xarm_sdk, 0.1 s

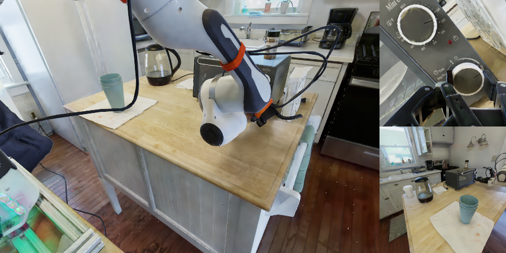R 711 -396 71, 98 -9 -15, -16 -77 -62, 43. Camera 7 -549 404, 70 48 -53, 54 -84 -4
arm.set_servo_cartesian([711.2, -395.6, 71.2, -103.6, -50.3, -84.5])
arm.set_gripper_position(413)

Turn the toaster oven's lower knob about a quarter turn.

arm.set_servo_cartesian([710.8, -391.5, 73.0, -103.0, -49.3, -85.0])
arm.set_gripper_position(563)
